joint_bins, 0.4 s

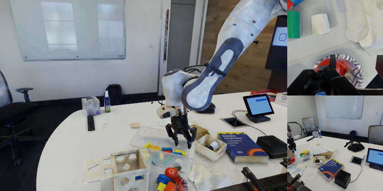R joints 8 29 23 -128 -31 140 -73, 418 240 186, -8 -22 -97, -77 -60 20, 57. Camera -152 610 667, 89 -28 -35, -29 -96 2

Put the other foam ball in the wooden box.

150 150 127 150 124 118 141 163
